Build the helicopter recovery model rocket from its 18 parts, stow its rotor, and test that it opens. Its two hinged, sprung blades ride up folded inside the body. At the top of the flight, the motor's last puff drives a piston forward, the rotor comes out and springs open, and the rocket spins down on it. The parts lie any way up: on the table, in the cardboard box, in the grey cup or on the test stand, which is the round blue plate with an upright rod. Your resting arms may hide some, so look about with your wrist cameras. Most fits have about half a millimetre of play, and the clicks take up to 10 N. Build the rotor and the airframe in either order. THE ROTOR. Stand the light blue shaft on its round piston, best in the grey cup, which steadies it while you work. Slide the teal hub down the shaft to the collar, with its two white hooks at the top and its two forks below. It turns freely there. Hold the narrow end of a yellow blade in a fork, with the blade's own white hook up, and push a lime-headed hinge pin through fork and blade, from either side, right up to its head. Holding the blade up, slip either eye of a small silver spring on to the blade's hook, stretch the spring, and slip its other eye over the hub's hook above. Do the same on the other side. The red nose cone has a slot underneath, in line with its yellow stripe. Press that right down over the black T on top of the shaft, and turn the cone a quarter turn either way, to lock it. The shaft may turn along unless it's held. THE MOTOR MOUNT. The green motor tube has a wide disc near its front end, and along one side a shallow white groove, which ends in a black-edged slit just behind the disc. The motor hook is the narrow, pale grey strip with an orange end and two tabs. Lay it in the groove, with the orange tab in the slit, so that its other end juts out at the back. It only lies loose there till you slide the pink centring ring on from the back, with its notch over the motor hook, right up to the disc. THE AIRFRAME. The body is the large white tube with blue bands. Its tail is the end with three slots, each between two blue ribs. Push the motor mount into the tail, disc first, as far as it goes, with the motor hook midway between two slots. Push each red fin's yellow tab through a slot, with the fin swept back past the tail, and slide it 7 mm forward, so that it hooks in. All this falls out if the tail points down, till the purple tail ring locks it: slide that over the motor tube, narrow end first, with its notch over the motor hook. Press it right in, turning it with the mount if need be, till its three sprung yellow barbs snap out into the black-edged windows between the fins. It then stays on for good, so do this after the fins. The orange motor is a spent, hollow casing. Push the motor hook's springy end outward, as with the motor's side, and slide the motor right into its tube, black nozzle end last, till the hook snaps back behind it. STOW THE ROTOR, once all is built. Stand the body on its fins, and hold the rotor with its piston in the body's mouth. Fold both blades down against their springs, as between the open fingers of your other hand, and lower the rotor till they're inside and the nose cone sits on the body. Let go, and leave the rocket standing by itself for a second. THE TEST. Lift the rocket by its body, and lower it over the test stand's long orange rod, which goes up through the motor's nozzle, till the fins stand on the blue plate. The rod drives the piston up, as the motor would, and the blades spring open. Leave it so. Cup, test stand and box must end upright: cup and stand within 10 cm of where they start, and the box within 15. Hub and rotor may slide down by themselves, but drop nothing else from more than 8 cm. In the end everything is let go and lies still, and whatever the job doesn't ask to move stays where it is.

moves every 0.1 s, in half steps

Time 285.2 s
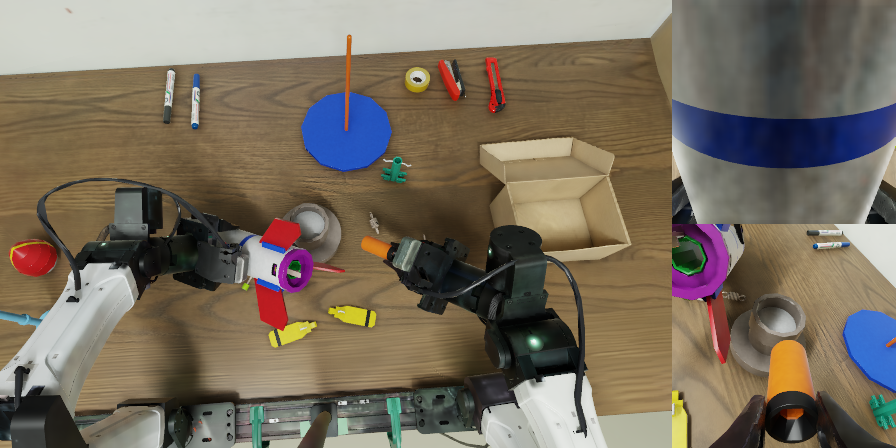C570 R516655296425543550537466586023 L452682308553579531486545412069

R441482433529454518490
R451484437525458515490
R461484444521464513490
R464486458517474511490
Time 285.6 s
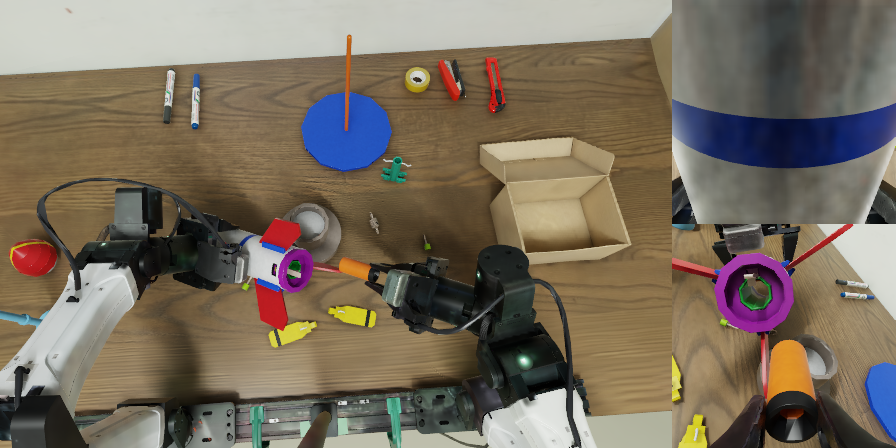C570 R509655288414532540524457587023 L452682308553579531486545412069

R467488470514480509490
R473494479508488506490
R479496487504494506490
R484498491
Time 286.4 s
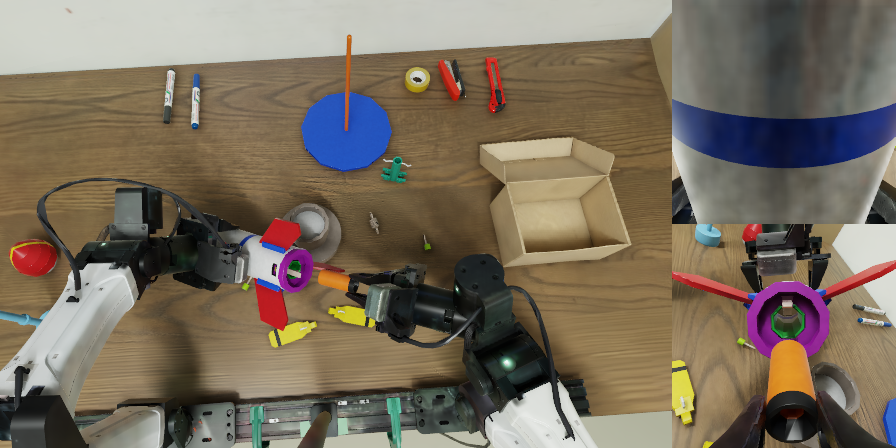C570 R502656285410529533517455588023 L452682308553579531486545412069

R496492504
R498490500
R500490498
R500490498
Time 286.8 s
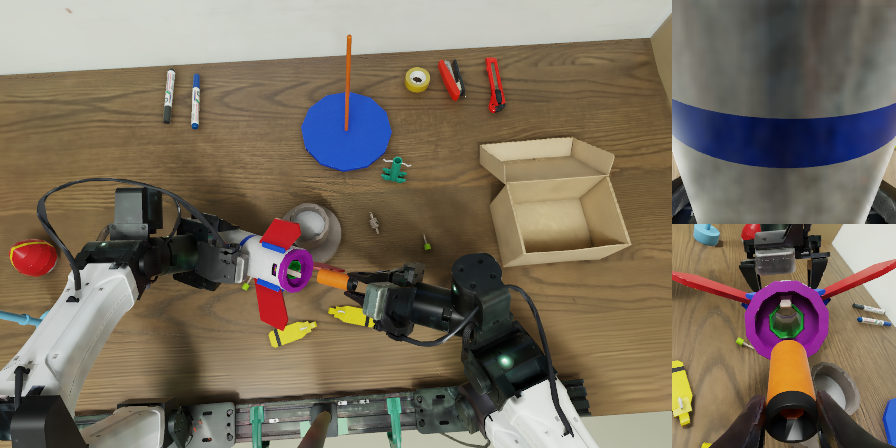C570 R502656285410529533518455588023 L452682308553579531486545412069

R500490500
R500490500
R500490498
R500492498
R500494500
R500496500
R500496500
R500496500
hold
R500496500
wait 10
R496498502
R494500502
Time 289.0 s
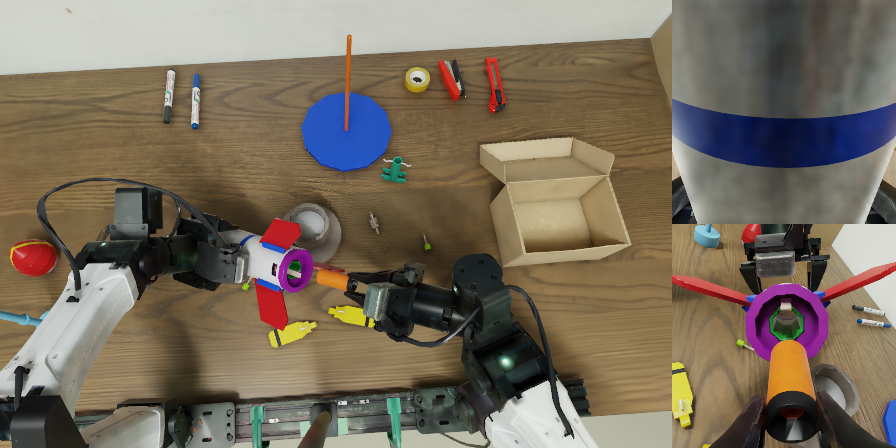C570 R502656285410529533518455588023 L452682308553579531486545412069

R488504505
R482506507502502502490
R478514509
R482526509494506500490
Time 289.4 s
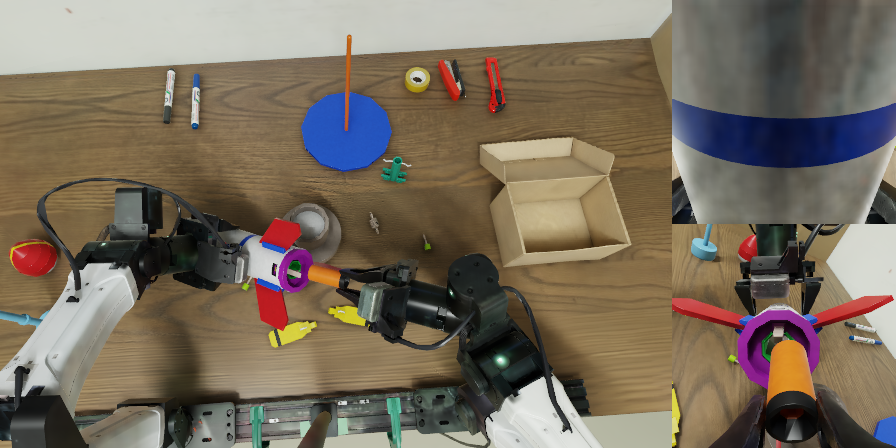C570 R498652286408524532518451585023 L452682308553579531486545412069

R488534507492506498490
R490538507490506495490
R490540505490506493490
R490540505490506493490
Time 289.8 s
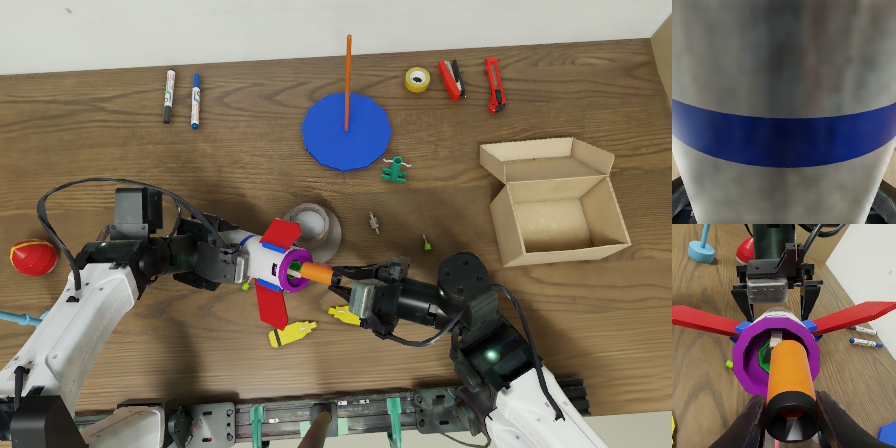C570 R496653287408523533518451585023 L452682308552579532486544412069

R492536506492506496490
R494536506492506496490
R496536502492506494490 L506498498
R500536500492506494490 L508496498500504494490
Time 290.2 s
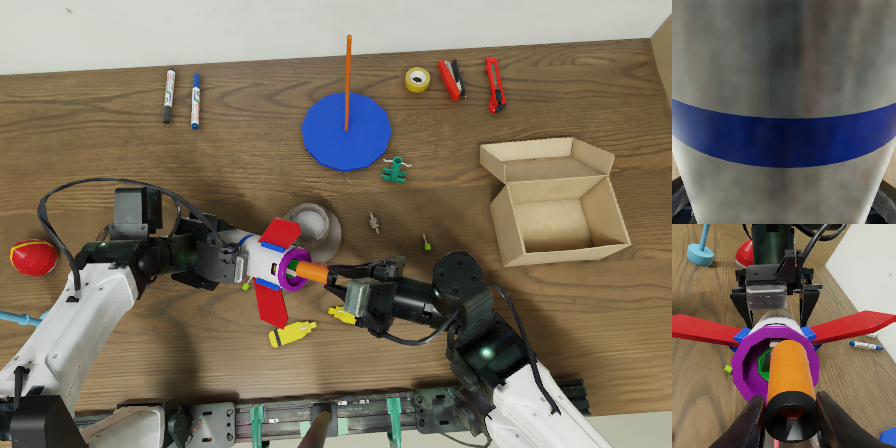C570 R494653287408522533518451585023 L451683308550580532486544411069

R502536500492504494490 L508496496500504494490
R502536500492504494490 L510496497500504494490
R502536500492504494490 L510496497500504494490
R502534500492504494490 L510496497500504494490
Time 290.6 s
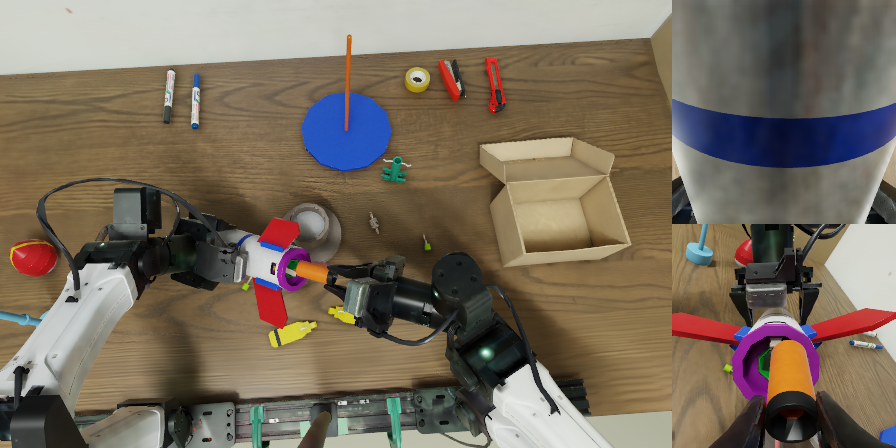C570 R494653287408523533519451585023 L451683308550580532487544411069

R502534500492504494490 L510496497500504494490
R502532500492504494490 L510496497500504494490
R502532500492504494490 L512496497500504494490
R500532498492504494490 L512496497500504494490
R500516500496502498490 L512496497498504494490
R502500502500500502490 L512496497498504494490
R502506504498500502490 L512494497500504494490
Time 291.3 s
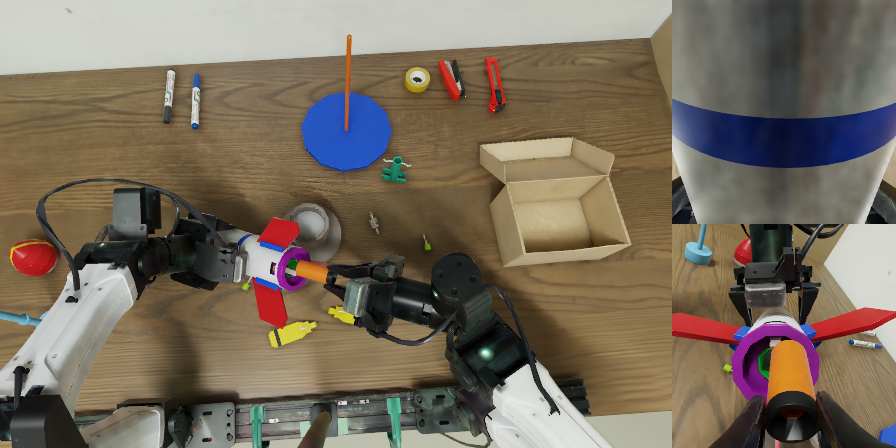C570 R494653287408522533519451585023 L451683308551580532487544411069

R504514506 L512494497500504494490
R502524506494500498490 L508496498
R504536508490502495490 L506498498
R504542508490504495490 L504498498
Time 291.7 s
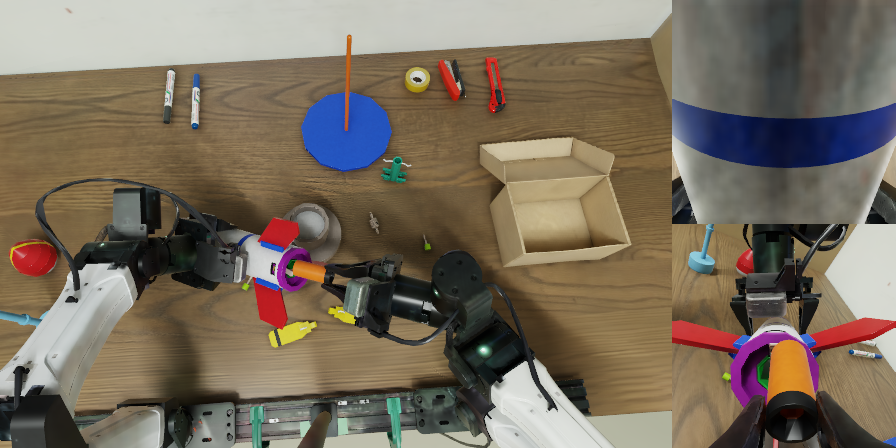C570 R493652287407519531518450585023 L451683308552579532487545411069

R504548506488504493490 L504498498
R506552506486506493490 L506498498
R506556506486506491490 L508498498
R506554506486506491490 L510496497
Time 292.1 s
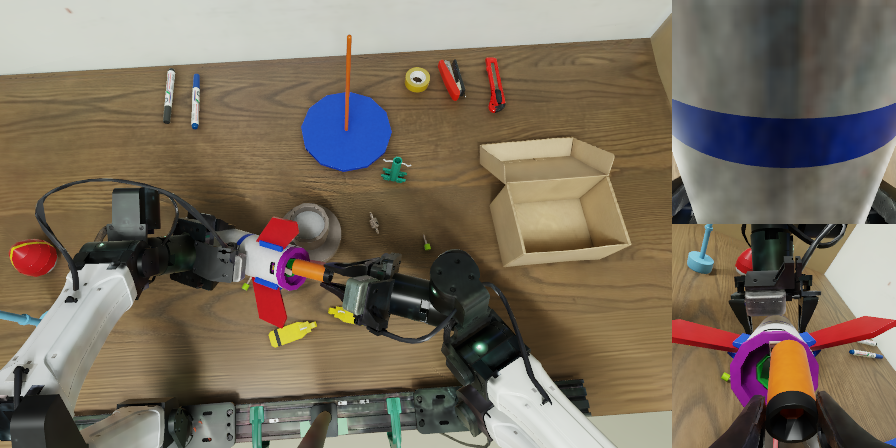C570 R493653288407519531518451585023 L450683308550580533487544411069

R506552506486506491490 L512496497500506496490
R508550504486506491490 L516494497500506494490
R504536498490502493490 L508496498
R506534496492502496490 L510496499
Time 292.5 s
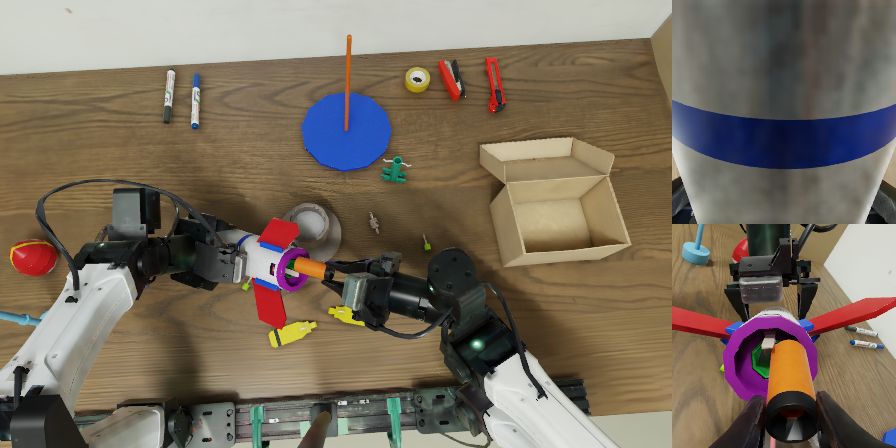C570 R493656289408521533519452586023 L451683308551580532486545412069

R506534496492502496490 L510496499
R506534496490502493490 L510496499
R504532498490502493490 L510496497
R504532498490502493490 L510496499
R504532498490502493490 L510496499
R502518500496504496490 L510496499
R500506500500504496490 L510496499
R500512498498504496490 L510496499
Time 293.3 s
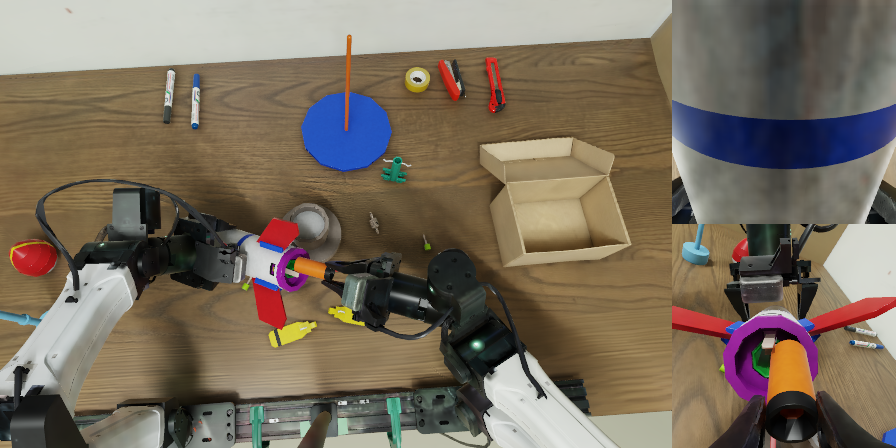C570 R493656289408521533520452585023 L451683308551580532486545412069

R498522494494502494490 L510496499
R498524494494502494490 L510496499
R500528494492502494490 L510496499
R500532492490502491490 L510496499
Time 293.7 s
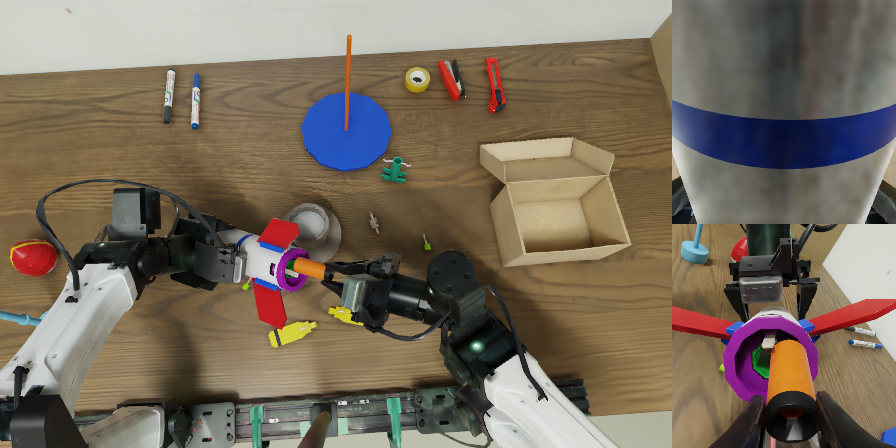C570 R493656289408522534520452585023 L451683308550580533486545412069

R502534492490500493490 L510496499
R502534492490500493490 L510496499498502494490
R502530492492500494490 L510496499498502494490
R502528494492500494490 L510496499
R502530494492500494490 L510496499
R502528494492502496490 L510496499
R502528494492500496490 L510496499
R502528494492500494490 L510496499
R502528492492500494490 L510496499
R502528494492500496490 L510496499
R500510498498500498490 L510496499
R498494502502500502490 L510496499
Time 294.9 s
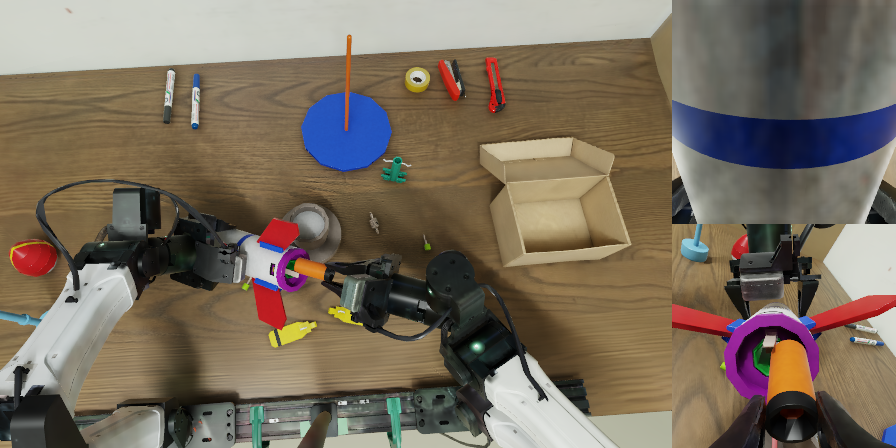C570 R493656289408522534520452585023 L451683308550580533486545412069

R494502500500500500490 L510496499
R492514498494500498490 L510496499
R490516495494500498490 L510496499
R486520495494500498490 L510496499
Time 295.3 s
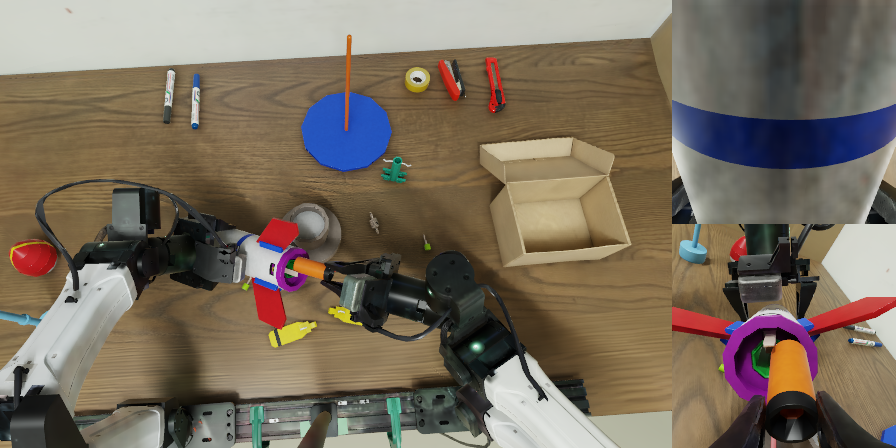C570 R493656289409522534521452585023 L450683308550580533486545412069

R486522493492500496490 L510496499
R487524489492498496490 L514496497498504496490
R485524489492496498490 L516494497498506494490
R482524491492496498490 L518494497498506494490
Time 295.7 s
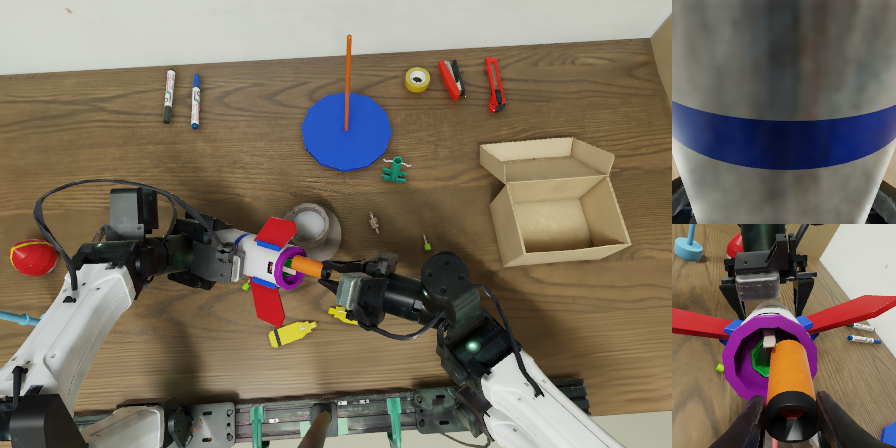C570 R492657290409522536522452585023 L449683309548581534487544411069

R480512495498496496490 L522492495498506492490
R480498499502496494490 L526492495499508490490
R480488497504496492490 L528490493499510488490
R480480497506498492490 L532490494499510488490
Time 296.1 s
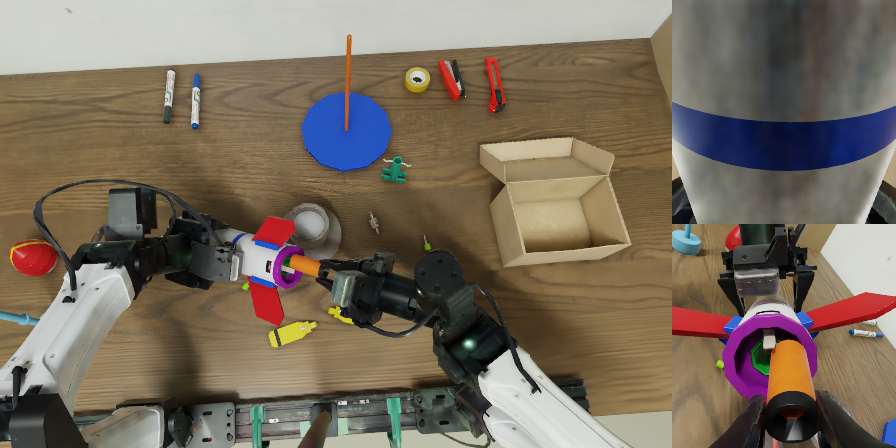C570 R491658291411526537522453586023 L448684309546582534487544411069

R480478495506498492490 L534488494499510486490
R482480495506500492490 L536488492499510486490
R482480493505500490490 L538486492499512484490
R480480493505500490490 L538486492499512484490
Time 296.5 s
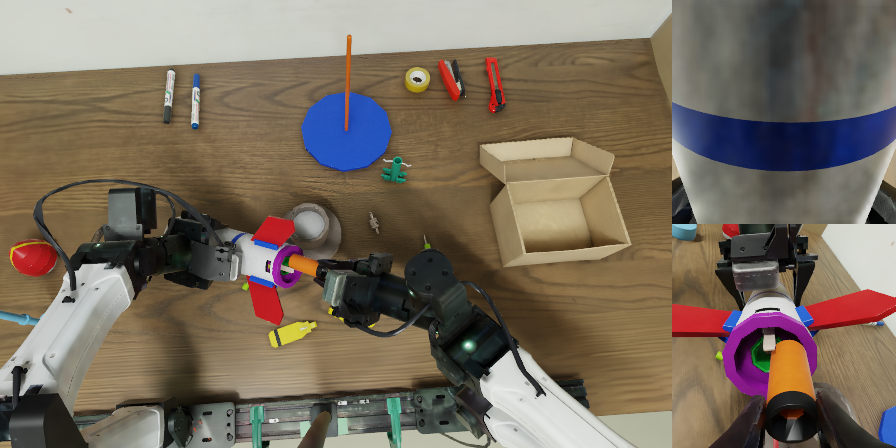C570 R490657291414532539522453586023 L447684309545583534487544411069

R478484495501500490490 L538486492499512484490
R478488497499500490490 L538486492499512484490
R476488497498500492490 L538486492499512484490
R474490497498500492490 L538486492499512484490
